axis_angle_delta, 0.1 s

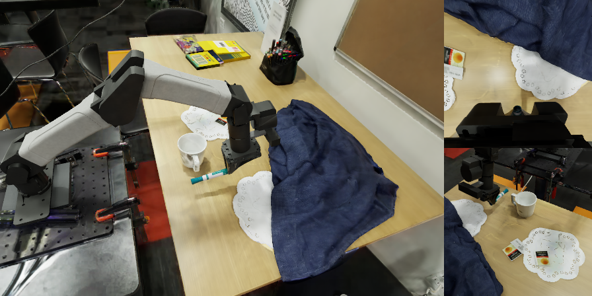R 499 -74 78, 21 -2 -98, -7 -100 1, 16. Camera 264 -476 650, 31 62 -72, 93 -37 9

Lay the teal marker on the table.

position: -1.2 -1.1 -2.1; rotation: 0.10 0.83 0.55 5.3; gripper: 0.0
